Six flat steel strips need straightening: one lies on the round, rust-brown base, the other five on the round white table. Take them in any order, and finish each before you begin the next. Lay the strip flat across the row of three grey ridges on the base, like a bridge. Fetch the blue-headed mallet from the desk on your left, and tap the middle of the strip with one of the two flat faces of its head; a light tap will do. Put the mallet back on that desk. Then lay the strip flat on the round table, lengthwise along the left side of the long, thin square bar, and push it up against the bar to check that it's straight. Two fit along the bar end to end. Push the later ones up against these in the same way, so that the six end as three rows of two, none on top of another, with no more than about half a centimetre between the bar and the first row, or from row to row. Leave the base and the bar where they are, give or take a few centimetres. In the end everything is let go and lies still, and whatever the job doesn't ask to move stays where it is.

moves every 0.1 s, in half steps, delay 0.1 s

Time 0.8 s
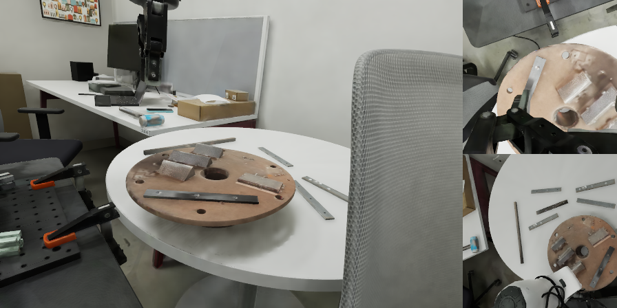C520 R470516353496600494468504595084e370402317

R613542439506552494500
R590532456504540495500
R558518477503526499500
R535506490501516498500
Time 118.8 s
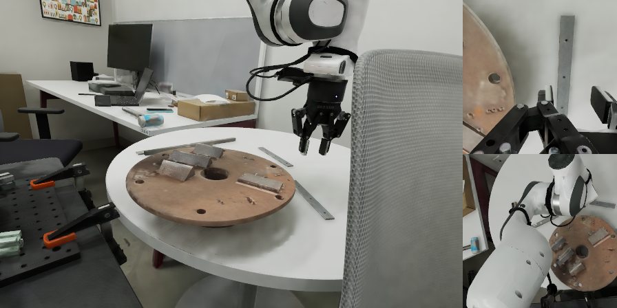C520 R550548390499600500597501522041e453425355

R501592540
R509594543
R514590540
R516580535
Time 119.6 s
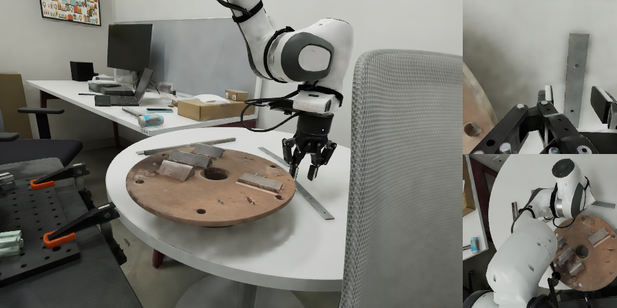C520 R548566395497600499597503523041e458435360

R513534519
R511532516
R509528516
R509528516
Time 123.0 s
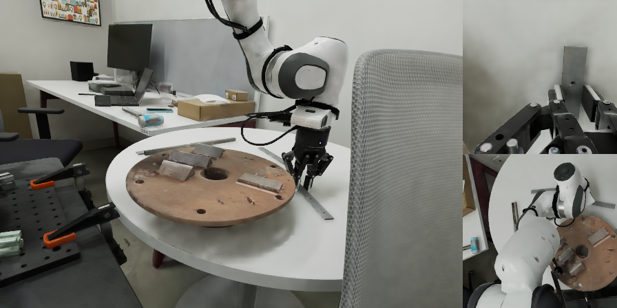C520 R550574398499600500597501523022e461441362

hold
hold
hold
hold
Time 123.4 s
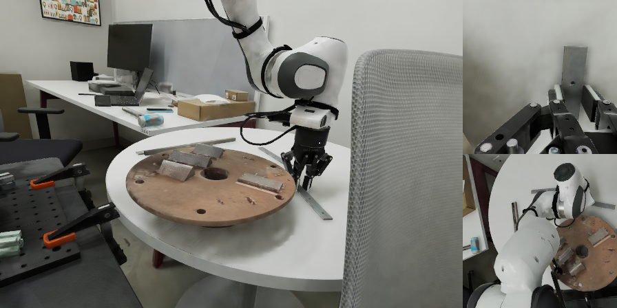C520 R549574398499600500597501522022e461440362

R504498499
R504498499
R504498499
R504498499
R504476499
R504452501
R504400501
R499356502
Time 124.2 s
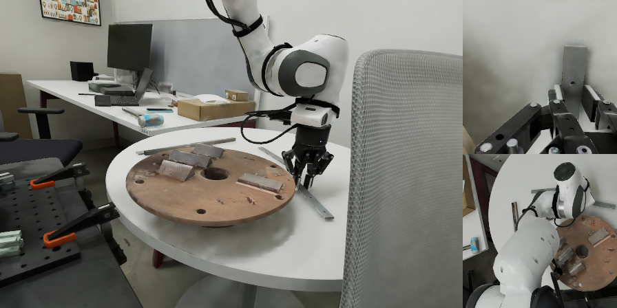C520 R550573398499600500597501522022e461440362

R490334499500490500490
R476332496500482500490
R456366487498462499490
R441404480498448499490
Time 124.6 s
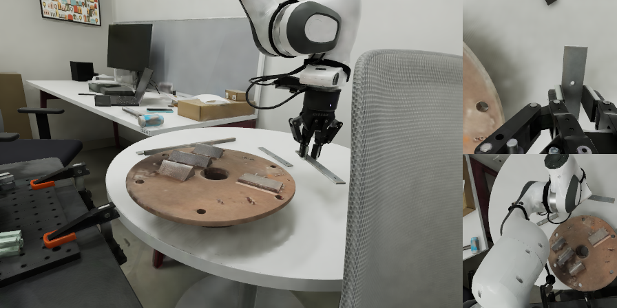C520 R550550398499600501597500526022e454428358

R426442475496432499490
R418464475496424499490
R416472474498420499490
R422472474499418496490
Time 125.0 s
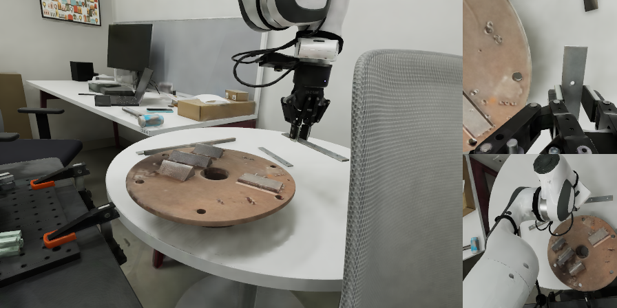C520 R540541395498600500584502554022e445418354

R427468472502416494490
R427466472502416494490
R427464472502416494490
R429462472500416494490
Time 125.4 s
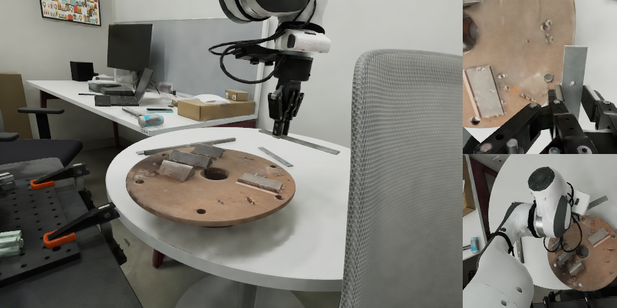C520 R528538391496600500556502583022e438411349

R430462475501416492490
R432462475501414492490
R433464473503414492490
R434462472503416492490
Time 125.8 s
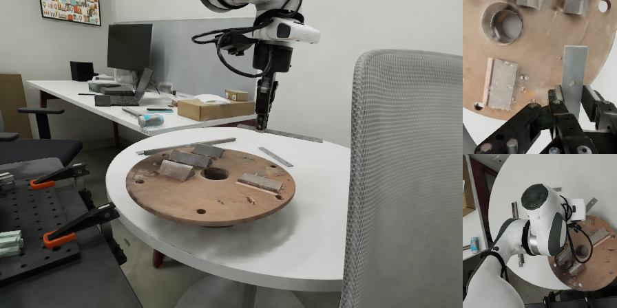C520 R516534387496600500519501598022e428405344

R435462472503416492490
R437462475503416492490
R435460479503416492490
R437460481504418493490
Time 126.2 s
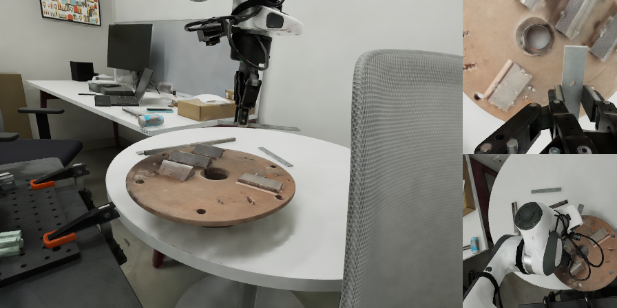C520 R505531383496600498477501597022e418400340

R437460481504418493490
R437460481506418494490
R436458483506418494490
R434456484506418494490
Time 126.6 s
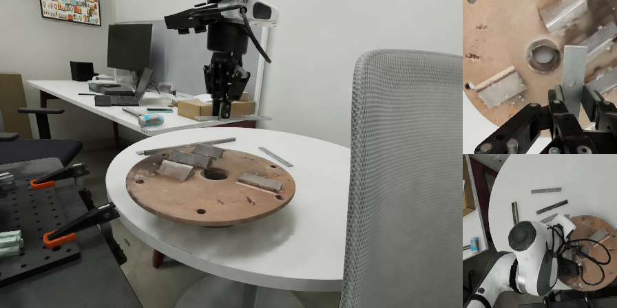C520 R494528378496600498440499580022e407398336

R435464487504420493490
R437472485504424495490
R451506490504438495490
R464536494504450495490
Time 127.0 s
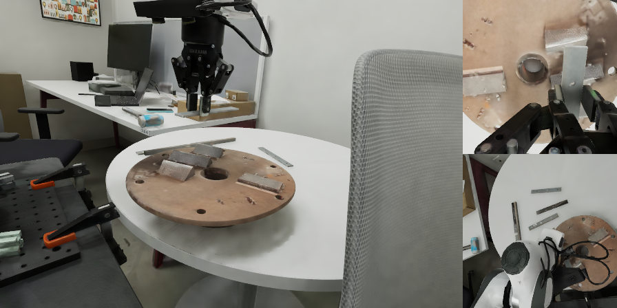C520 R483526375497600498415499552022e396397331

R485560501504466495490
R502574507504478495490
R515568511504486495490
R525560515504492495490
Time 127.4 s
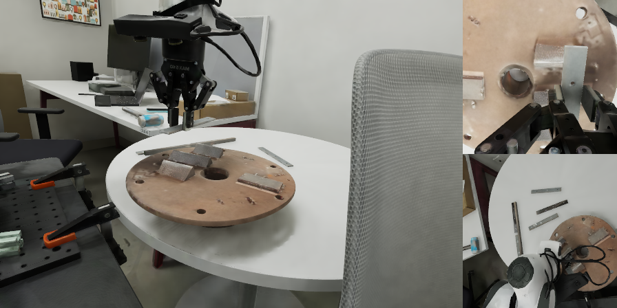C520 R477535372498600498408498538022e396397331

R530544516504494495490
R532530519504494495490
R532518519504494495490
R532510519504494495490
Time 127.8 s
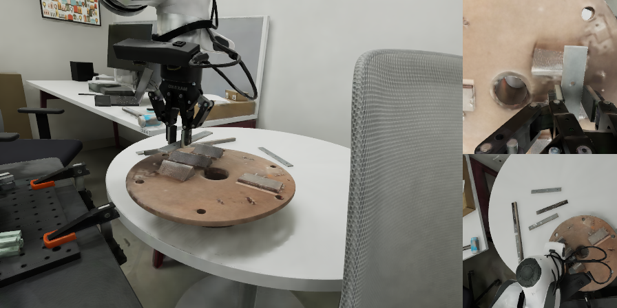C520 R476543372497600499407498537022e402397334

R530502518504496495490
R530498518502496494490
R529496520502496494490
R531494521502496494490
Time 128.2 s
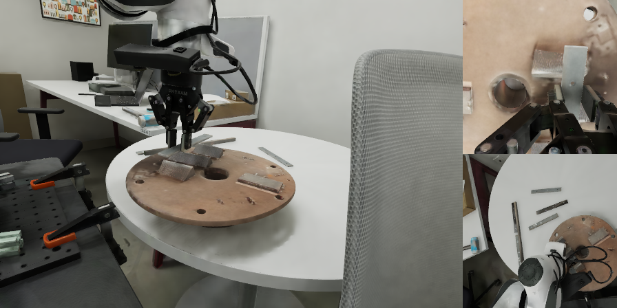C520 R476544372497600499407498537022e404397334

R531494521502496494490
R528496518501496496490
R522498511
R513500504
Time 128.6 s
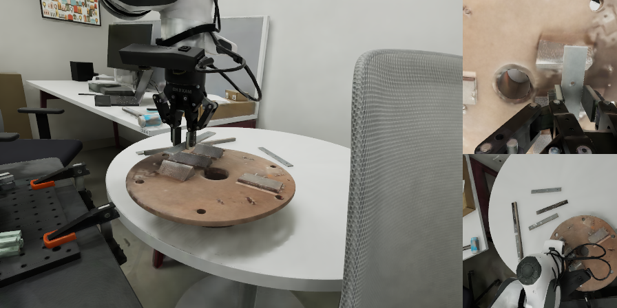C520 R479543374499600500407499536022e405397335

R506502500
hold
hold
hold
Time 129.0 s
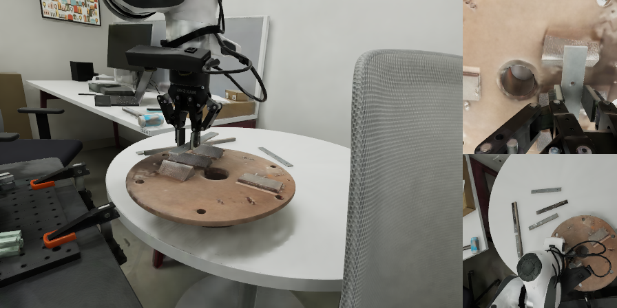C520 R480544375499600500406500535022e407398336

R498496499
R498496499
R498496499
R498496499
R498496499
R498496499
R498496499
R500508500
R500520500
R502526501
R500532500500498500490
R498532499
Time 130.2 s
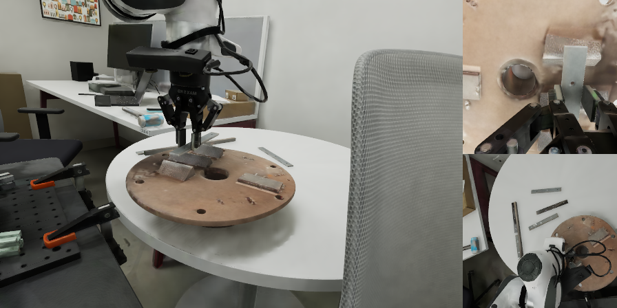C520 R481544375500600500406500535022e407398336

R498530499
R498522499500500500526
R498518499500500500526
R498514499500500500526
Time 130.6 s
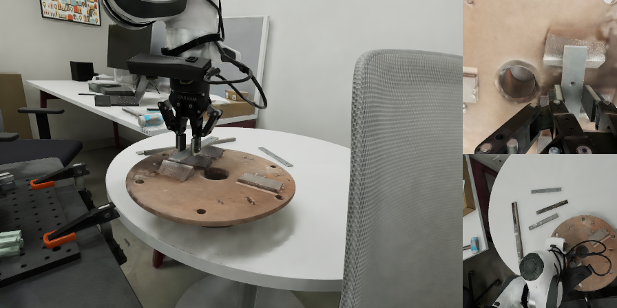C520 R481547375500600500406500534026e410398337

R497512497500500500518
R497514497499500502508
R495514496
R495512496
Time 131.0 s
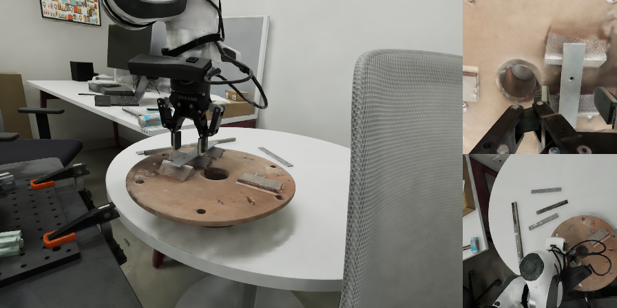C520 R481547375500600500406500534048e410398337

R497510497
R499506497
hold
hold
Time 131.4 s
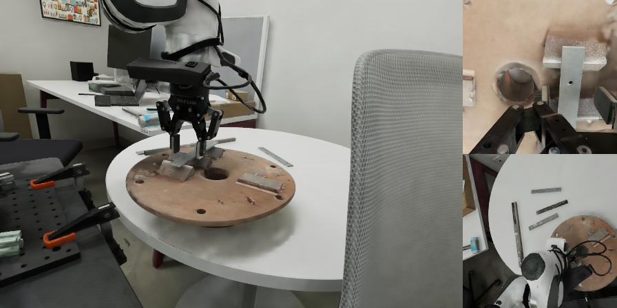C520 R481549375499600500406500534048e411398338

hold
R501476503
R501452503
R494420519503496499500
R484392535503494499500
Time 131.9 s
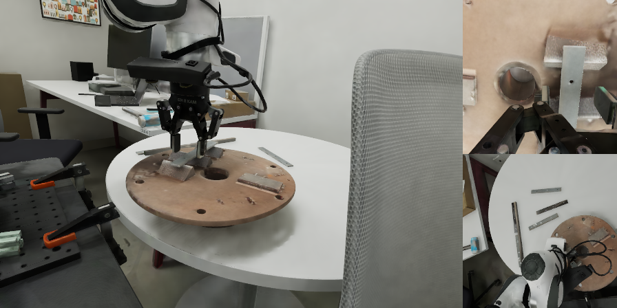C520 R481547375500600500406500534048e410398337

R461404578503484497500
R440428617506478496500
R420464651508472496500
R410492668507472498500
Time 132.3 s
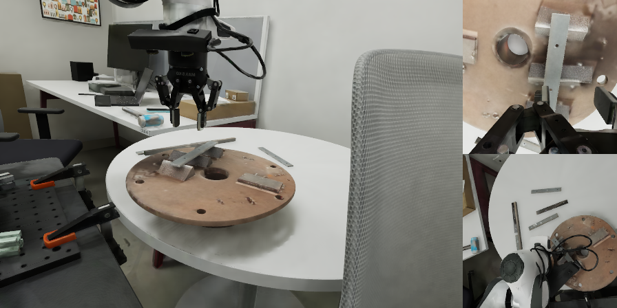C520 R478536386503600502403503524048e401397334

R412508675508472496500
R419516682508472496500
R422522685508474496500
R425526686508474496500
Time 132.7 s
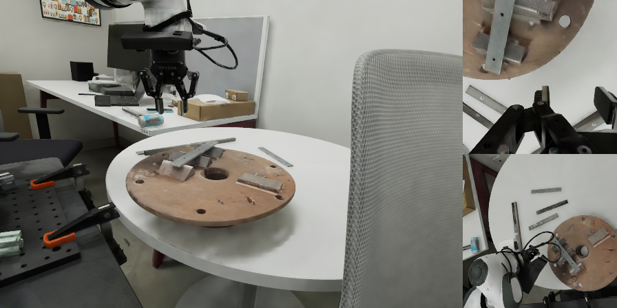C520 R464535411506600507400506506048e400397339

R429528689506472496500
R431528690506472496500
R430528692507472498500
R429530694507472498500
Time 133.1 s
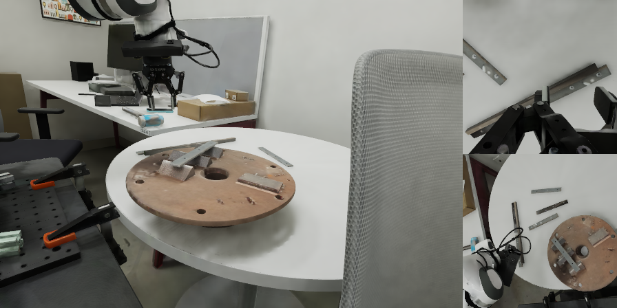C520 R452538436509599512401511488048e407400349

R429530695507472498500
R426530697508472496500
R425530699508472496500
R425530699508472496500
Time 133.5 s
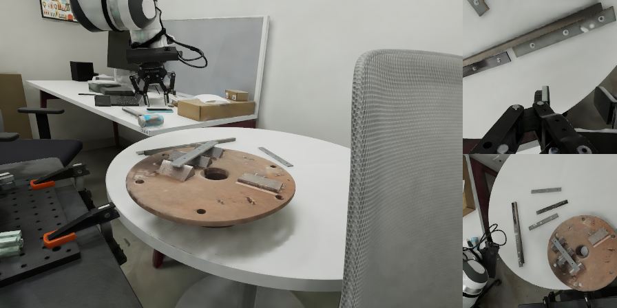C520 R441541463510598517406514470048e414406363

R427530699506472496500
R432532697504472493500
R434532697504474493500
R434532697504474493500
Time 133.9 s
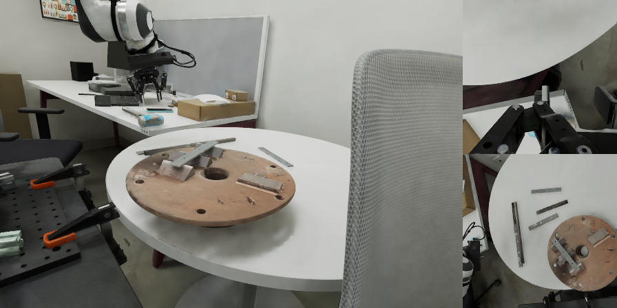C520 R428544490509597524413519454048e417417378

R434532697504472493500
R434532697503470491500
R441530683503472492500
R448528668503474492500
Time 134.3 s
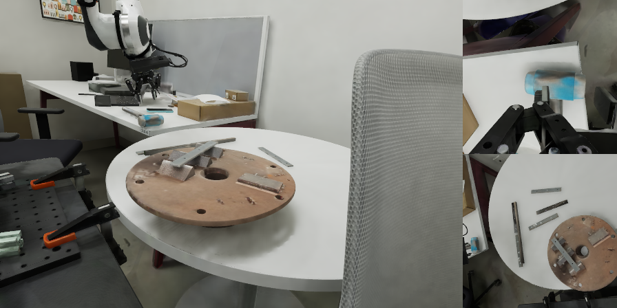C520 R417547515508595529422524442048e416431393

R464522633502480494500
R475518606501486496500
R489510570501494498500
R498504544
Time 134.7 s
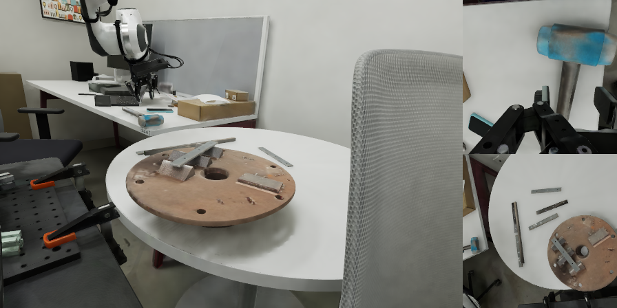C520 R411550531507595531430527434048e413444402

R500500525
R499496515
R497496509
R495496509
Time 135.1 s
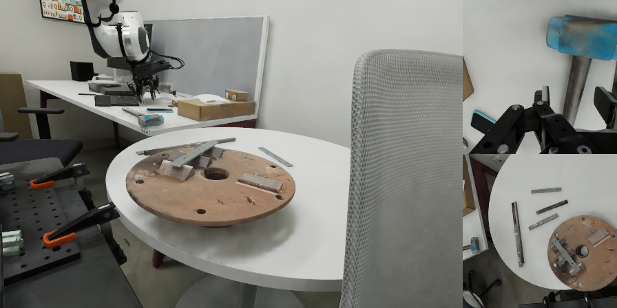C520 R411551536508594532431528434048e413449404

R496498507
R496500505
hold
hold
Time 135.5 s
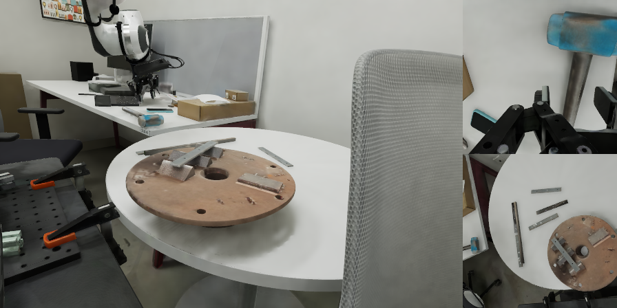C520 R410550537508595531430527434048e413450405

hold
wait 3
R492518506500502500500
R482538515500506500500
R479564520500508500500
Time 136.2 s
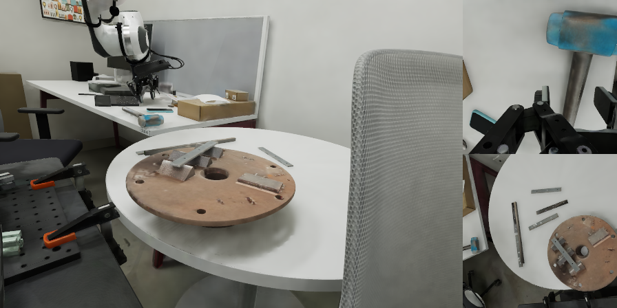C520 R410551537507595531430527434048e412452406

R479576525501512498500
R485576525503512499500
R492566523503512499500
R499550521504510499500
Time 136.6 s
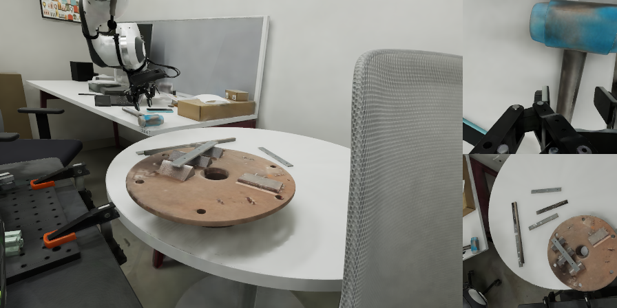C520 R406560538508595529429526434048e410459408

R504538518504510499500
R507522517504508499500
R506518515504508499500
R504516512505506497500
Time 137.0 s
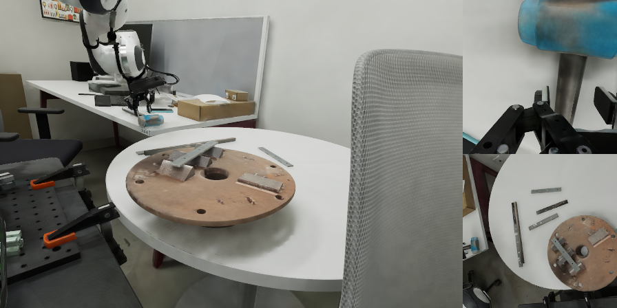C520 R405568540508595529428526435048e408466410

R505518510505506497500
R504514508504506499500
R504514508504506499500
R506514508504506499500
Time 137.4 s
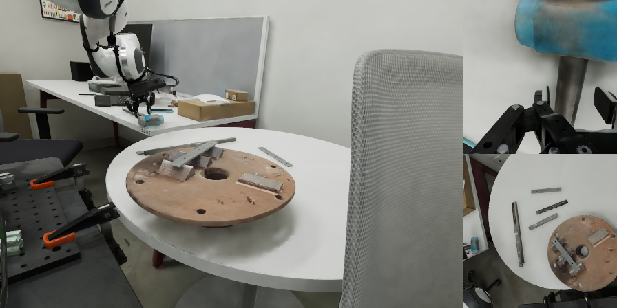C520 R405570540508595529428526435048e408468410

R505514510504506499500
R503512509504506499500
R503508509504506499500
R503506509504506499500
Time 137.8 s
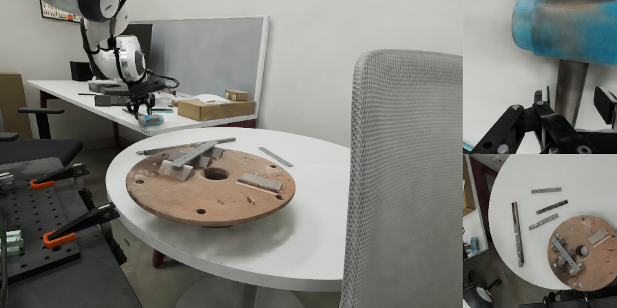C520 R405572540508595529428526435048e408469410

R504502508504506499500
R504500508504506499500
R504500506504506499460
R502500507504504499460
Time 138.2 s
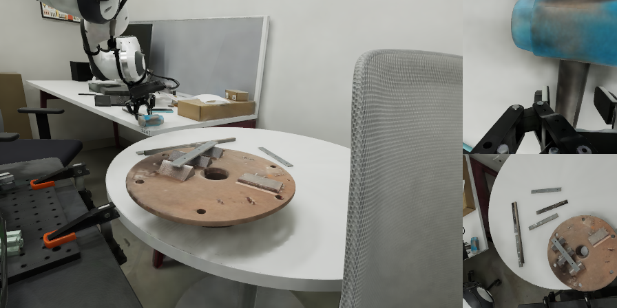C520 R405572540509595529428526436047e407470410

R501502504504504499460
R499502502503502499465
R500502500500502500474
R500502500500500500474
